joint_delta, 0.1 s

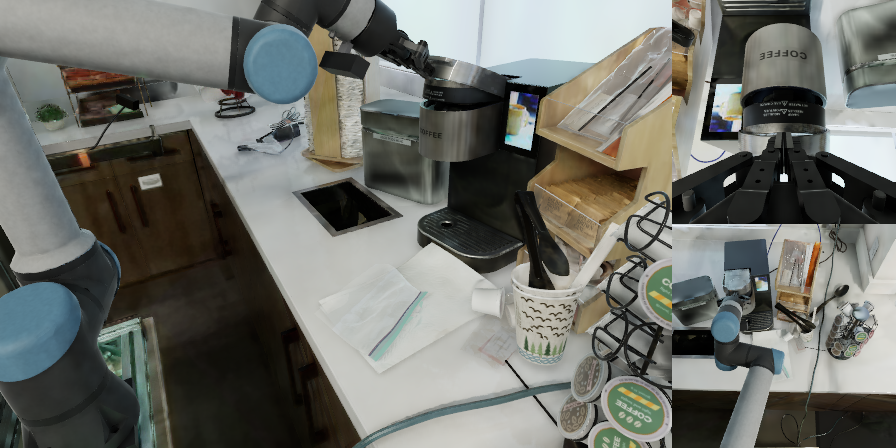R joints -193 -92 107 -159 -75 -191, 645 59 362, 82 8 -57, -10 99 0, 1. Camera 208 -551 488, 34 81 -48, 90 -42 -8

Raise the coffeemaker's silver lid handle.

R503506476519496502499
